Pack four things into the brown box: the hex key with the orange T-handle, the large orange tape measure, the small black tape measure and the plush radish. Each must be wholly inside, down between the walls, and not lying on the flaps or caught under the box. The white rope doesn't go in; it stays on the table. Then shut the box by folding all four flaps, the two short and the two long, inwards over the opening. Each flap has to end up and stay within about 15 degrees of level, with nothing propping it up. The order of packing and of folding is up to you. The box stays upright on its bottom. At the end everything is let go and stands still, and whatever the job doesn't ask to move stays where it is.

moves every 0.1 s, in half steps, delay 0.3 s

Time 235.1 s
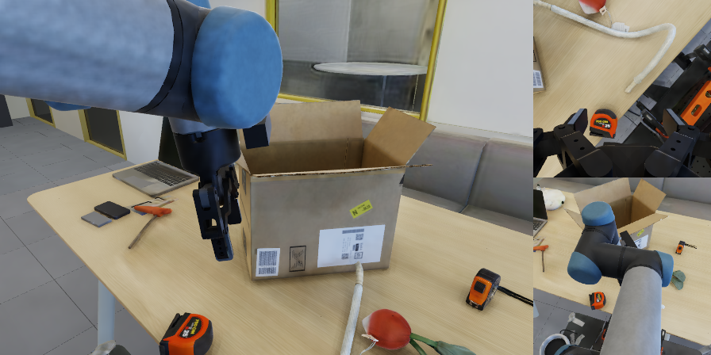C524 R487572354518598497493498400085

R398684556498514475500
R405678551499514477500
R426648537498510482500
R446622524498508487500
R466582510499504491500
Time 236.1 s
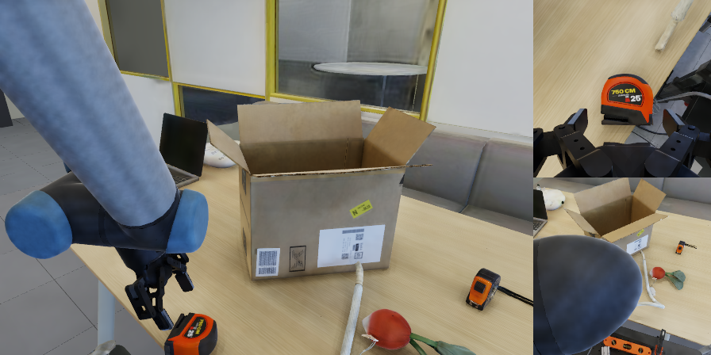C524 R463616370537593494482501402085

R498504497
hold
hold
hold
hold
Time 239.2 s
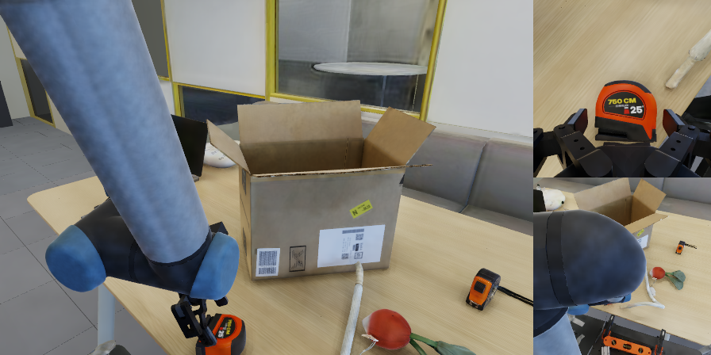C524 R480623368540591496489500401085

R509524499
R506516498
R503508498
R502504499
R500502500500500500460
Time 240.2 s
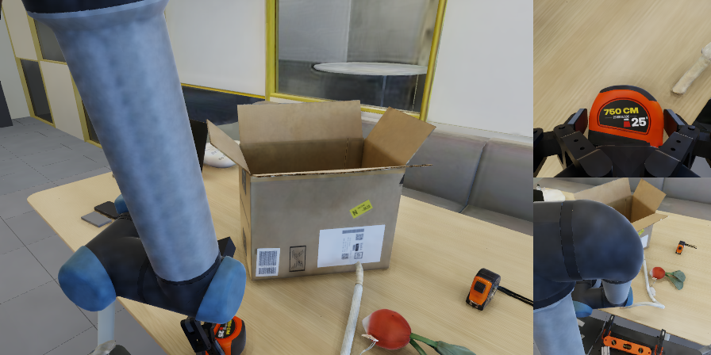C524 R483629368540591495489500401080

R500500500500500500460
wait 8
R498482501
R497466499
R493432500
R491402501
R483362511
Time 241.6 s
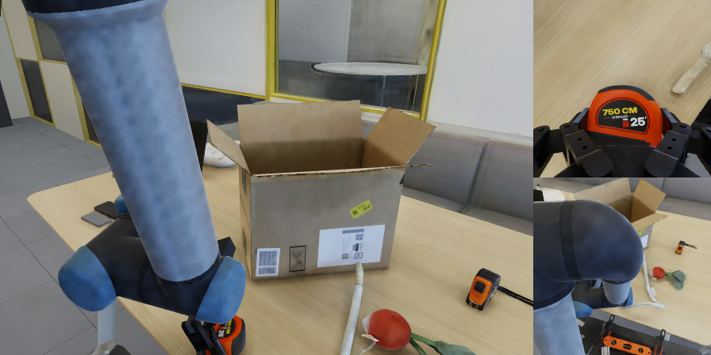C524 R483629368540591495489500401074

R477330523
R466306535502518499490
R457292543502536499490
R459284551500556500490
R461280557500570500490
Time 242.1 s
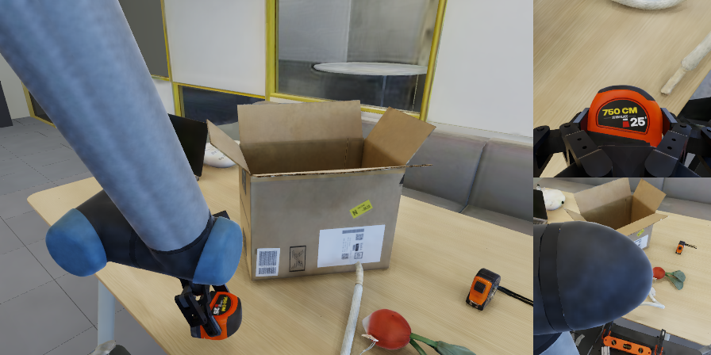C524 R481617368540592495489499401074

R475278564499578498490
R490278572499584498490
R506278578499586498490
R518278582500588500490
R549298599500588500490
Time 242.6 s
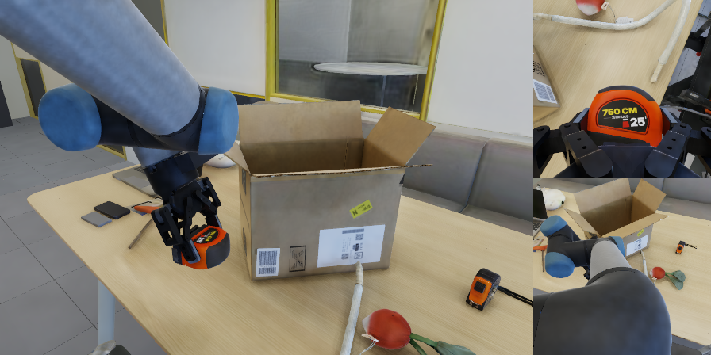C524 R476587375537592485466499406074

R575318613498588501490
R608364630498588501490
R633406642498588501490
R650454646498588501490
R660490646498588501490
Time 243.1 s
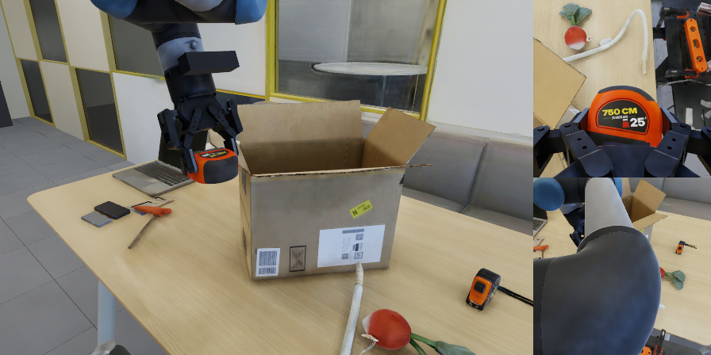C524 R481553390525592469425498434074

R665516643498588501490
R666532642498588501490
R659540634498584501490
R651542626498582501490
R621544599498566501490
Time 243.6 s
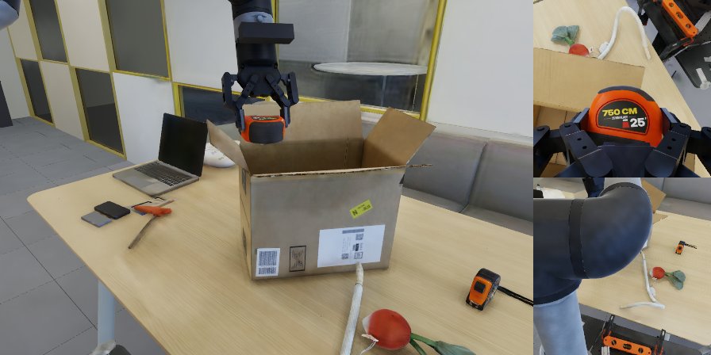C524 R500546410510591460405497470074

R590544574498552501490
R557534546500534500490
R532522527500520500490
R516512513500510500490
R509504506
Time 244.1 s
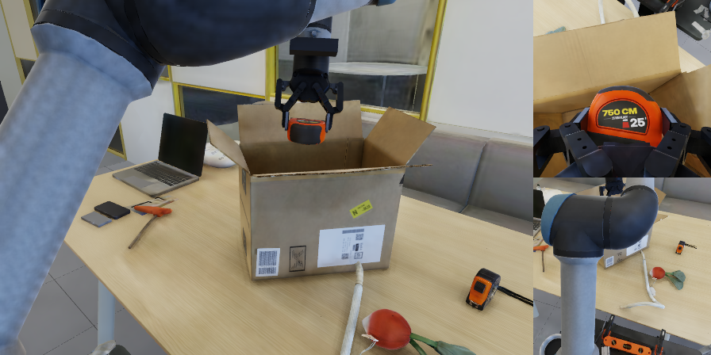C524 R523553429492591459401496512074

R505500504
hold
hold
hold
hold
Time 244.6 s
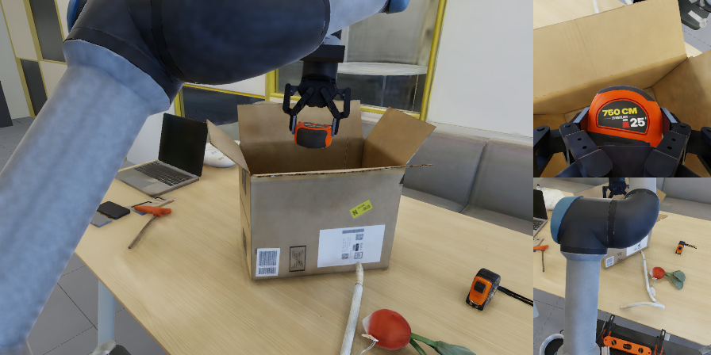C524 R526555432489591460402496518074

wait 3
R497522499
R494542499
R492586498
R489622498
R492652498502498499490
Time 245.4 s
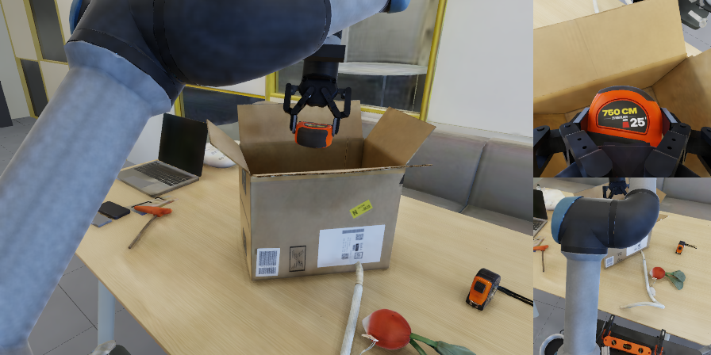C524 R526555432489591460402496519074

R492670498
R493680497
R496684498
R496688498
R496692498
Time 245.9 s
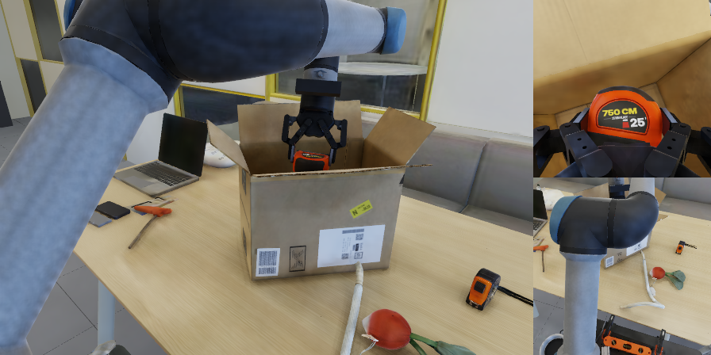C524 R525574432489591460402496518074

R496674498
R496658498
R496628498
R496606498
R496588498
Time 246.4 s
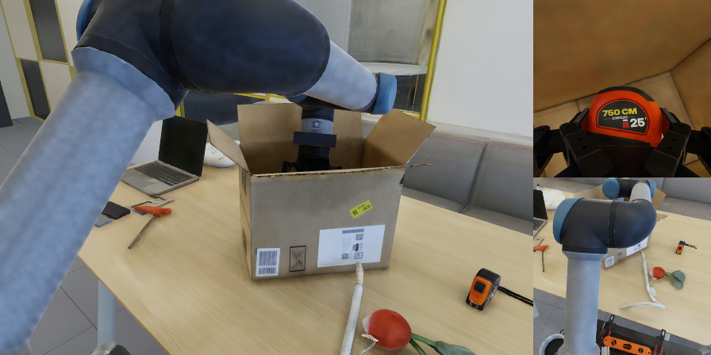C524 R525601432489591460402496518074

R496576498
R496562498
R496552498
R496538498
R496526498
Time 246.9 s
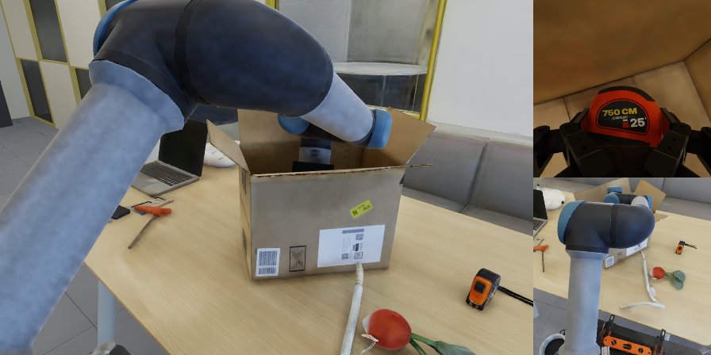C524 R525617432489591460402496518074

R496516498500498500514
R496510498500498500511
R496506498500498500511
R497502499500498500511
R499500498500500500511
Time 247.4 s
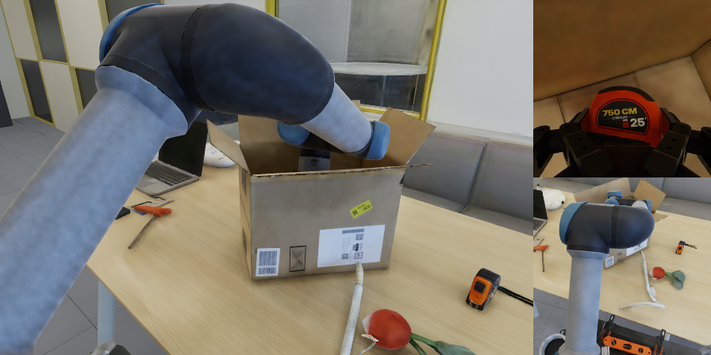C524 R525622432489591460402496518074

hold
hold
hold
hold
R501496502
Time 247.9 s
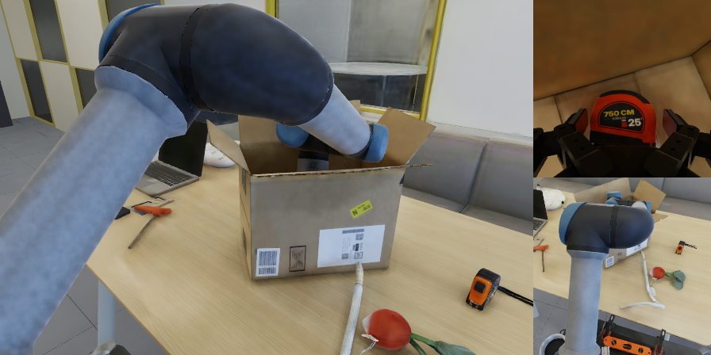C524 R524623432490591460402496517085

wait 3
R501496502
hold
hold
R503478501
R501458502
R500418500
R500382500
R500342500
R500312500
R498290504
R494276509
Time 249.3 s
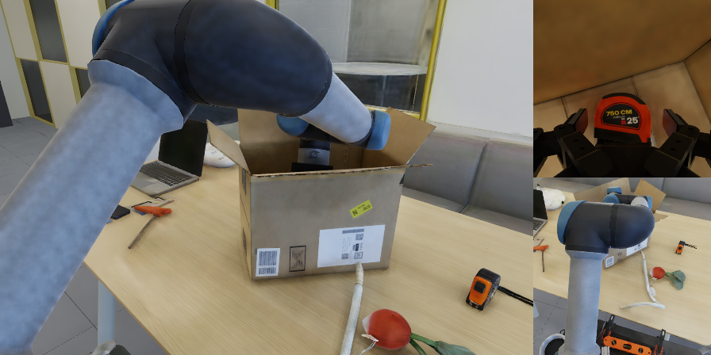C524 R525614432489591460402496518085

R499268496507486503500
R508264483513472506500
R527278443521456510470
R549294407525446512470
R571332369528438513470
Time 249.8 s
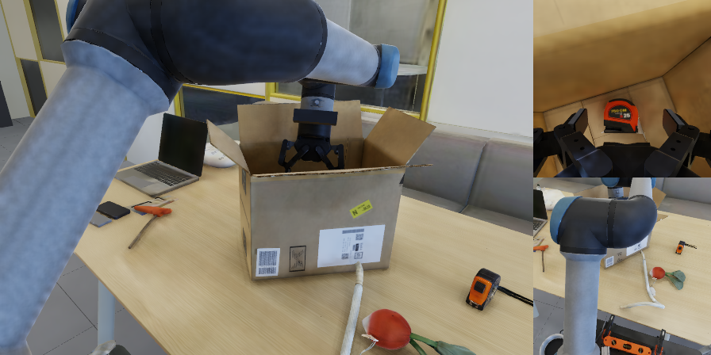C524 R525583432490591461401496516085

R587368339530434513490
R599406317530434513481
R606432305530432513500
R610468297530432513500
R612494293532432512500
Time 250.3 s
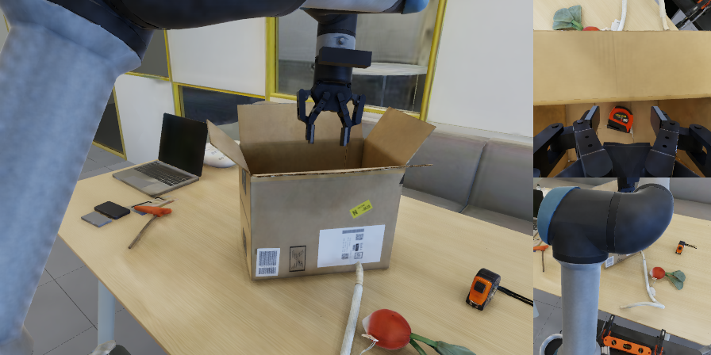C524 R533554418493595471401489488057

R609544303532432512500
R604586313532432512500
R592632335532432512500
R582664356532432515500
R571688379532432515500
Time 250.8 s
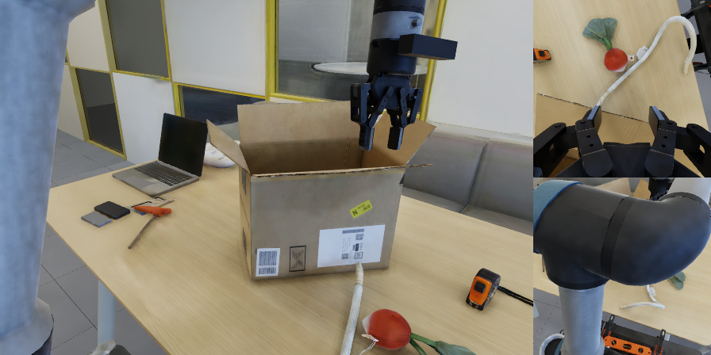C524 R550549389494599485413488453055

R564702397532432515500
R552716422533432514500
R543726442533432514500
R533724456524450511500
R527718468517466508500
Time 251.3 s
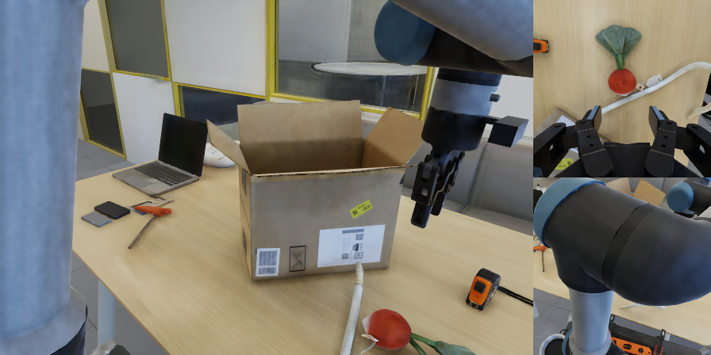C524 R563572368489599499435493424055

R516682477508480504500
R508648483504490502500
R502600489
R497564492
R495540496
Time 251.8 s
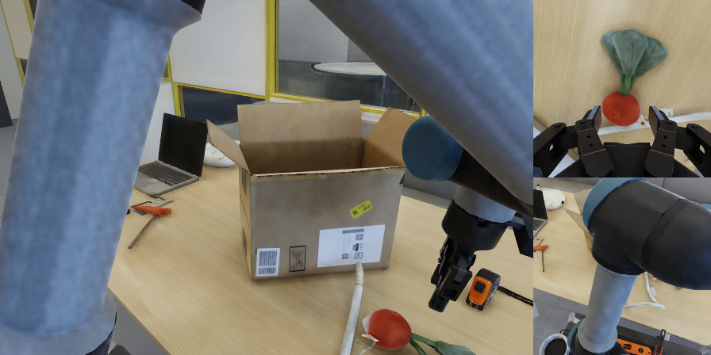C524 R569603362484598508456500410055

R495524496
R493518497
R494514499
R494512499
R496508498
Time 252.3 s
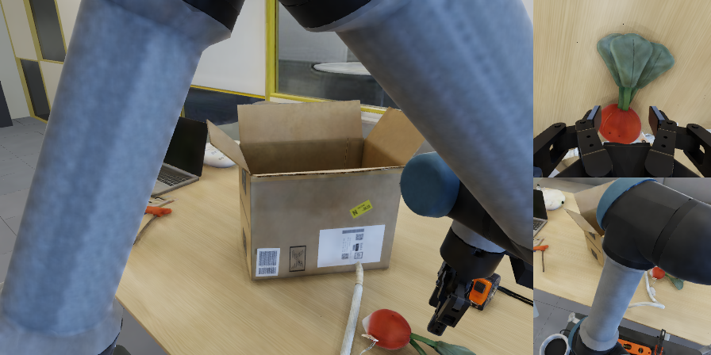C524 R570611361484598508457501410055

R497504499
hold
hold
hold
hold
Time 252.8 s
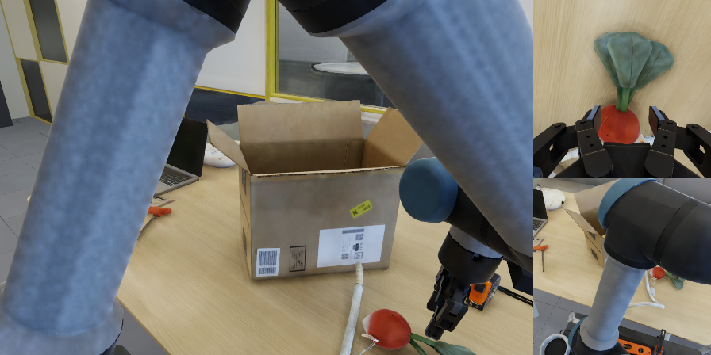C524 R569613360484598508457500410055

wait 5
R502510503500502500500
R503522508500506500500
R498538508500508500500
R496552508500508500500
R493560507
R489562505
R489560505
R488556503
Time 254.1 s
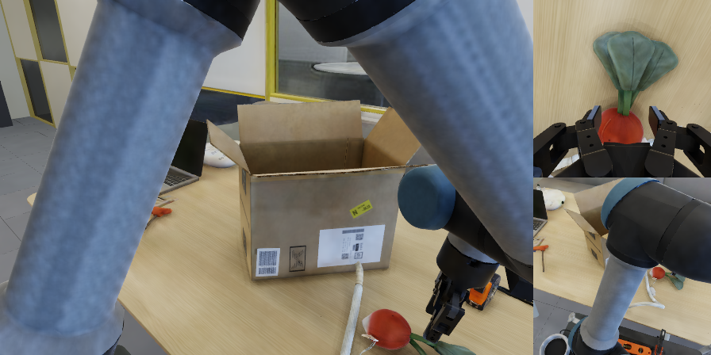C524 R569616361484598508455500411055

R488550503
R489544502
R492532503
R494522502
R494514502500500500460
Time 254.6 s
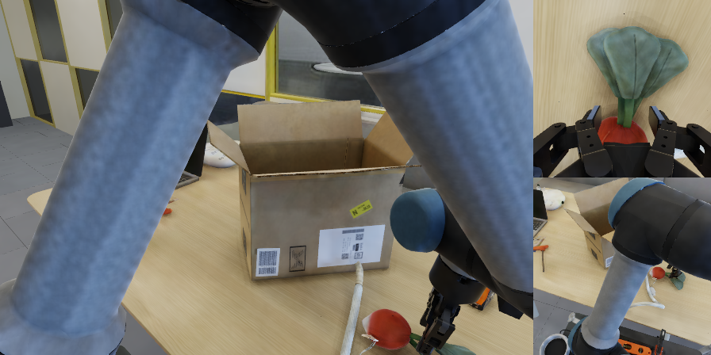C524 R568624362484598509454500411055

R496510501500500500460
R496508501500500500460
R496508501
R497506499499500503460
R497504499499500503472
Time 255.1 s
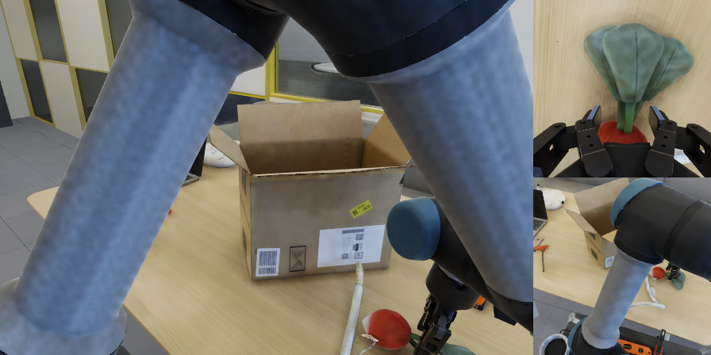C524 R568627362484598509454500411055

R499502498499500503477
R499502498498500501479
R498502497498500501481
R498502497498500501482
R498502497498500501483
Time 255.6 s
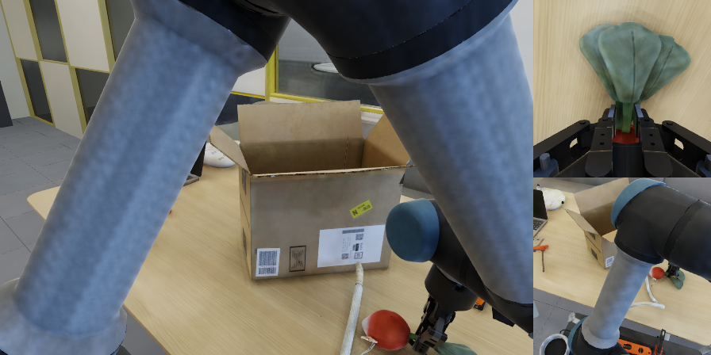C524 R567627363484598509454500411018

R498502497498500501484
R498502497
R498502497
R498502497
R498502497
R498502497
R498502497
R498502497
R498502497
R498502497
R498502497
R498502497
R498502497
R498502497
R498502497
R498502497
R498502497
R498502497
R498502497
R498502497
R518500491
R539498486
R548470482
R553444482
R539402486
R523368492
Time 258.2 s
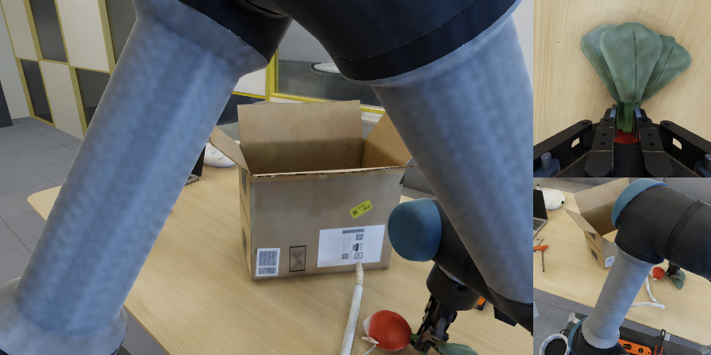C524 R569627362484598509454500411016

R512330497
R506302501
R503284505
R501272509499498496490
R498268516497496492490
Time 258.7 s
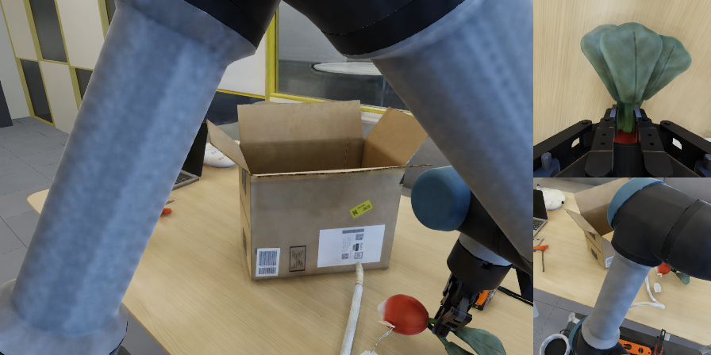C524 R573614361483598508454499411016

R494264521492492488490
R489264531490490485490
R484264542489490483490
R473274568488488482490
R463286592488488482490
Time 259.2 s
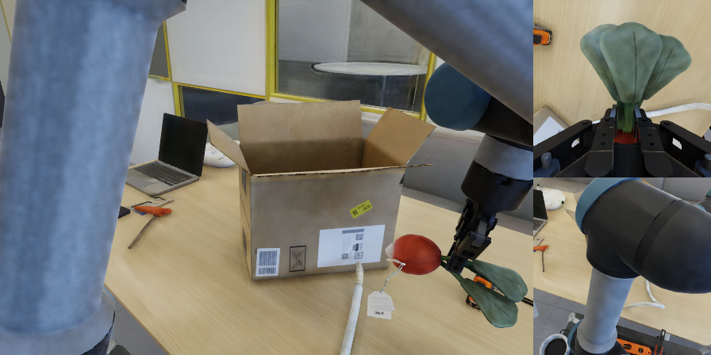C524 R573582363485599507455499411016

R448308624487488480490
R437330647487488480490
R425368670487488480490
R417404685488488482490
R412444693486488483490
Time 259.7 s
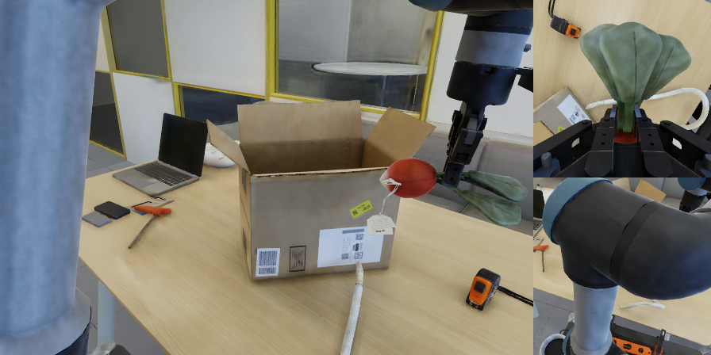C524 R570554372492600500460497409016

R408474698486488483490
R409502700486488483490
R412522700486488483490
R415542698488488482490
R419556696488490482490
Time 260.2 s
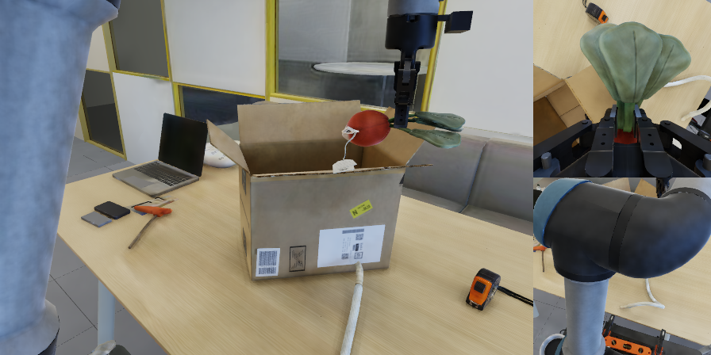C524 R557539402502600492466493406016

R425566684489490483490
R432570672489490483490
R447566634492492488490
R460560599494494492490
R476542562497498495490
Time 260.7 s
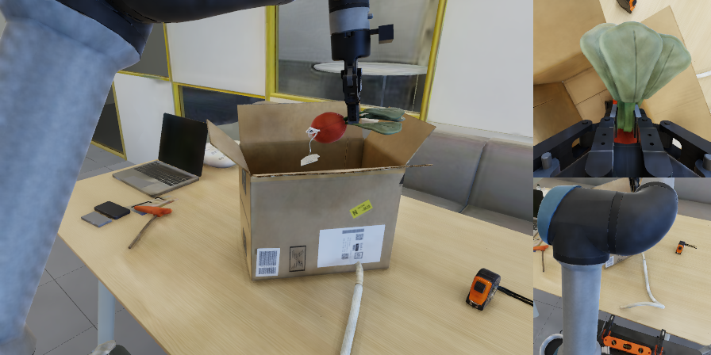C524 R545546432512598486470490405016

R486524533
R495510518
R498500508
R502496503
R501494502
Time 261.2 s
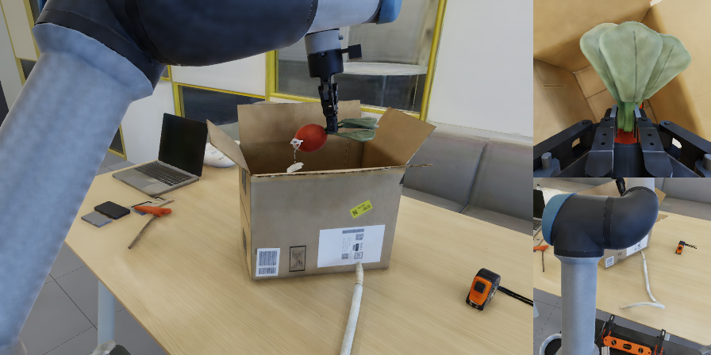C524 R539555446516597483473488405015

R502494499
R502494499
R502496499
hold
hold
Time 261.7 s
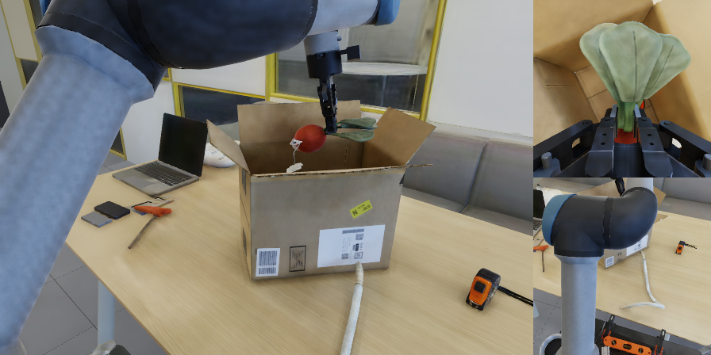C524 R539555447516597483472488405015

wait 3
R500526500499500503490
R500550500499500506490
R500600500499500510490
R498644501500502514490
R497678499498502516490
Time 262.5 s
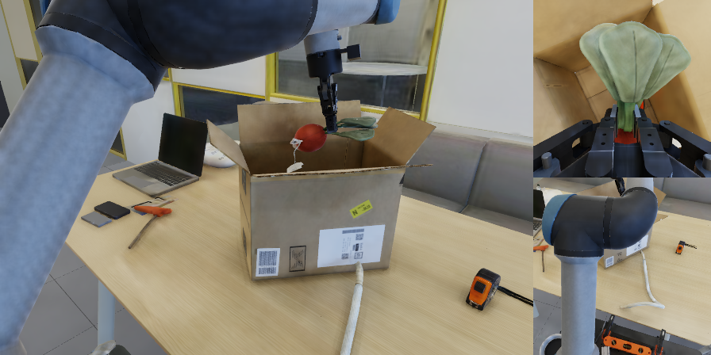C524 R539555447516597483472488405015

R497698499499502517490
R496710498499502513490
R498714497499502510490
R498704497
R498692497
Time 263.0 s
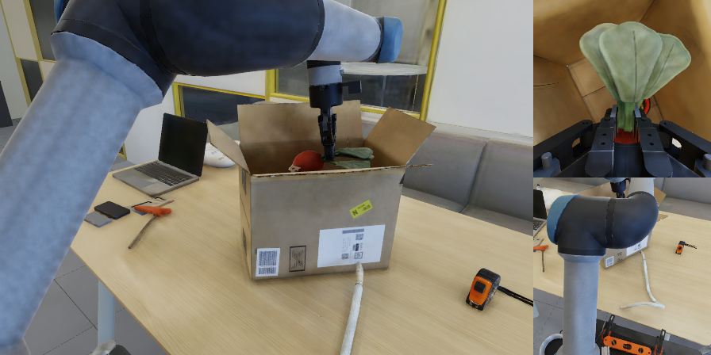C524 R539575447510598483473486405015

R498662497
R498634497
R498610497
R498594497
R498576497
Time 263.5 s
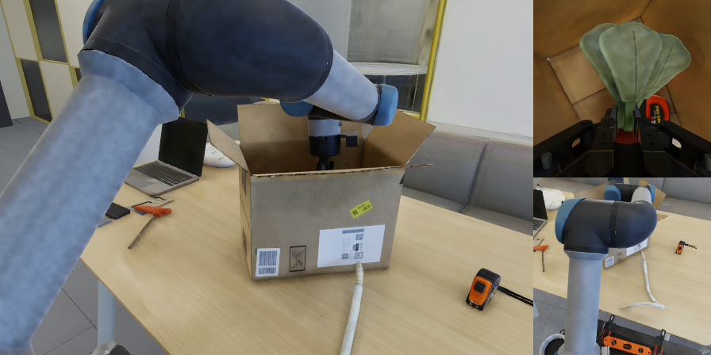C524 R539604447507598483472485405015

R498564497
R498546497
R498532497
R498522497498500501529
R498514497498500501529
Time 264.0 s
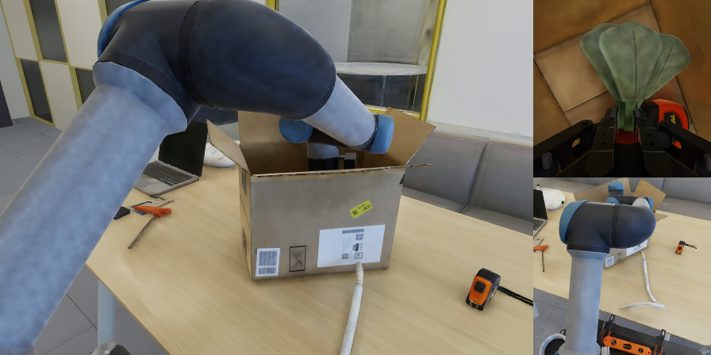C524 R539616447507598483472485405015

R498510497498500501529
R499506498500500500529
R499502498500500500525
R500498500500500500510
hold
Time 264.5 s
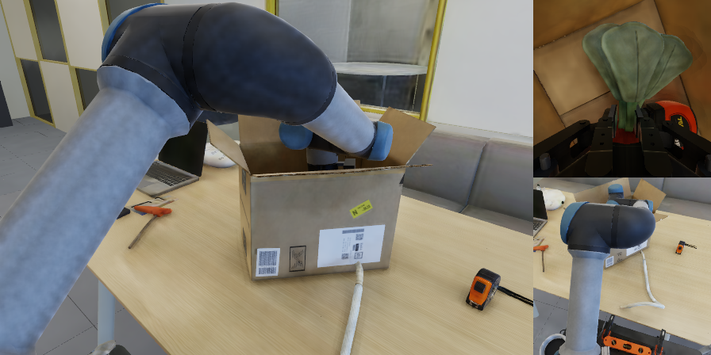C524 R538619447506598482472485405027

R501496502
R501496502
R501496502
R501496502
R501496502
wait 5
R500480500
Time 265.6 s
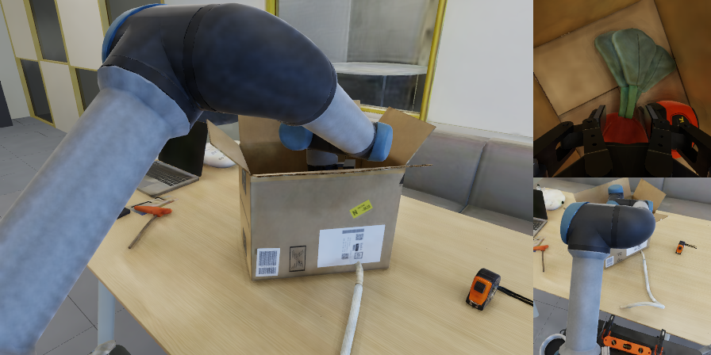C524 R538620447506598482473484405044

R500462500
R500424500
R500392500
R501350502
R499320503
R496308508
R492304513
R513316479501492502500
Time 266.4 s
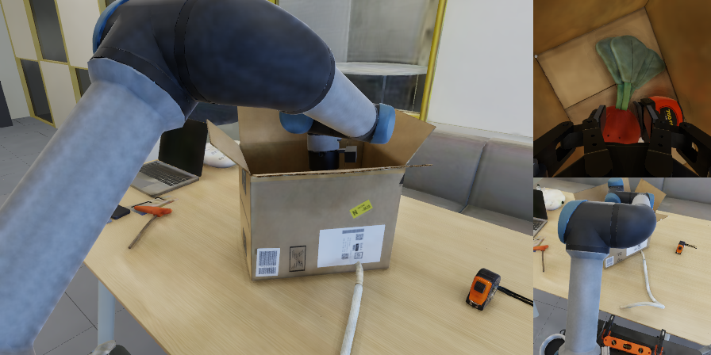C524 R538608447506598482473484405044

R534326443503484505500
R554330411504470509526
R566332389504460514526
R580340375505450518526
R591348365506446520526
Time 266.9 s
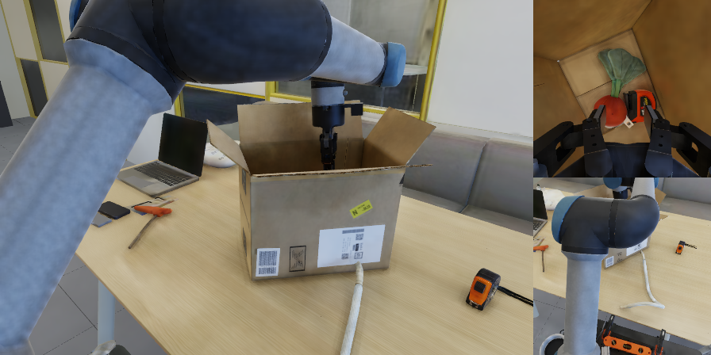C524 R540581445506598482475484404044

R613374360506442523516
R633398357506442523500
R654432359506442523500
R669456364507442522500
R678484370507442522500
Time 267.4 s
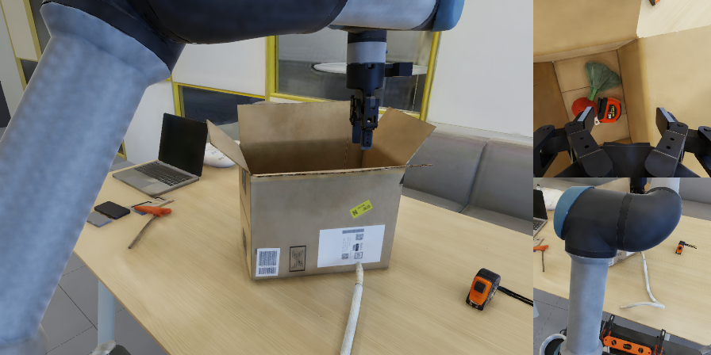C524 R553558427501599486501486401070

R684506375507440522500
R686542386506440523500
R687572398506440523500
R672612419506440523500
R659646440506442523500
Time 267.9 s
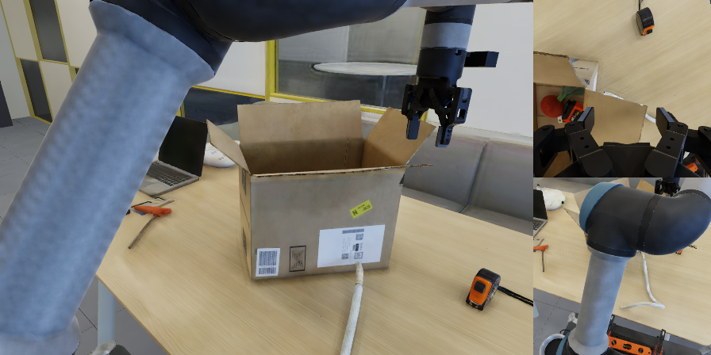C524 R578552407493599488532491406070

R630676469504454517500
R607696491503468512500
R588708509503480508500
R574714521501490504500
R563708523
